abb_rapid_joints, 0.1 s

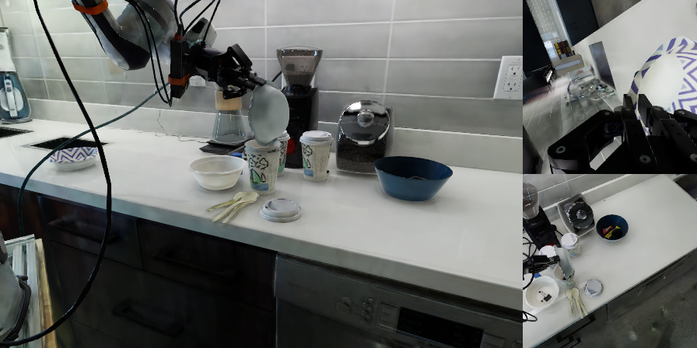R joints 28 7 5 -125 -75 100 58, 561 82 261, 48 -82 -33, 7 41 -91, 10. Camera 131 -566 338, 52 78 -35, 83 -56 -1
MoveAbsJ [28.0,7.3,5.4,-125.0,-74.6,99.7,57.9], vmax, fine, tool0;
g_MoveTo 9.9;

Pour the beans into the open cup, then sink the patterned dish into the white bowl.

MoveAbsJ [29.5,9.6,6.1,-124.3,-76.1,95.3,60.1], vmax, fine, tool0;
g_MoveTo 0.0;
